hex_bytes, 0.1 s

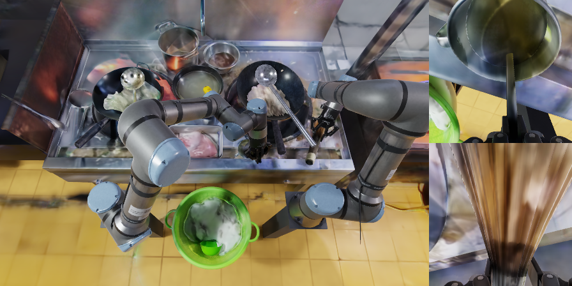R 541 1152 587, -27 77 -58, 91 0 -42, 42. L 216 1091 438, 15 93 -35, 92 0 39, 12. Camera 1202, 1 90 43, 100 -1 0

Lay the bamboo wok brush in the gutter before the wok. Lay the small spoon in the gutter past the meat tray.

7E68097DA7FA7ED805FC37AE7FE7B9800800800FE7
